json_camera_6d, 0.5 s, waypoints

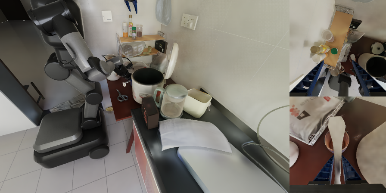R -138 -153 1094, 33 33 88, 78 43 -45, 24. L -101 -731 983, 21 51 83, 64 57 -51, 89. Camera 695, 2 -75 -66
{"right": {"position": [-0.138, -0.153, 1.094], "rotation": [0.527, -0.842, 0.116, 0.782, 0.427, -0.453], "gripper": 0.024}, "left": {"position": [-0.101, -0.731, 0.983], "rotation": [0.739, -0.642, 0.203, 0.639, 0.573, -0.513], "gripper": 0.089}}

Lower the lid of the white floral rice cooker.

{"right": {"position": [-0.138, -0.155, 1.093], "rotation": [0.526, -0.843, 0.115, 0.782, 0.427, -0.454], "gripper": 0.052}, "left": {"position": [-0.101, -0.731, 0.983], "rotation": [0.739, -0.643, 0.201, 0.639, 0.573, -0.513], "gripper": 0.090}}
